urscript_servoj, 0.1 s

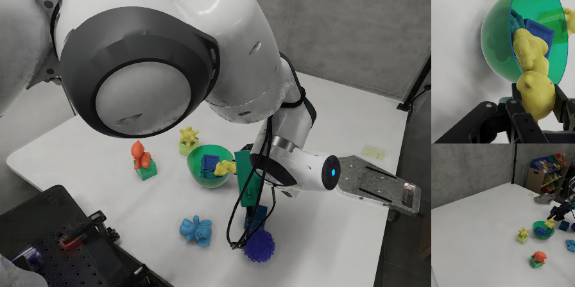R joints -30 53 12 -99 51 125 -35, 601 -35 103, 13 77 -63, 40 54 74, 34. Camera 146 -377 718, 53 51 -68, 69 -72 1
servoj([-0.5205, 0.9272, 0.2064, -1.7350, 0.8974, 2.1815, -0.6067])
rq_move(155)

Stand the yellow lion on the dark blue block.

servoj([-0.5227, 0.9032, 0.2071, -1.7516, 0.8978, 2.1762, -0.6012])
rq_move(254)
